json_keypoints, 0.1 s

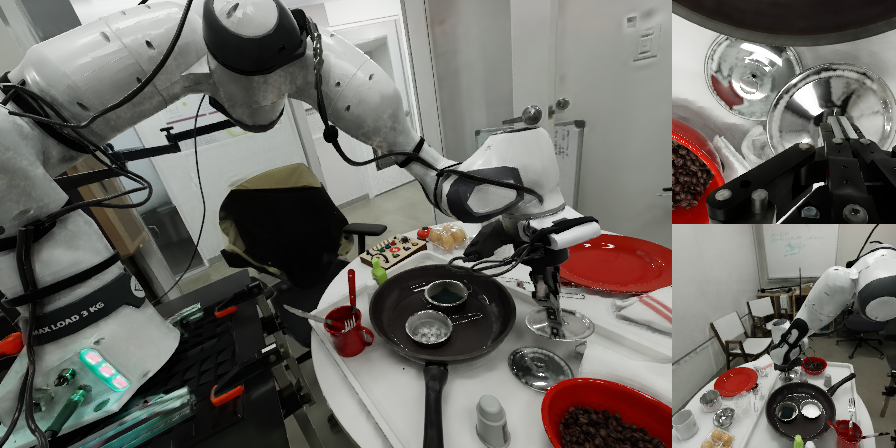R 667 -213 77, 2 -16 -99, 92 40 -5, 2. Camera 228 -453 506, 31 88 -35, 87 -41 -26
{"arm": {"points": [664.7, -193.4, 195.5, 656.6, -217.5, 77.7, 676.8, -208.7, 76.6]}}

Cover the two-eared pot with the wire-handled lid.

{"arm": {"points": [654.5, -171.9, 224.0, 646.4, -183.7, 104.4, 664.7, -175.3, 104.1]}}
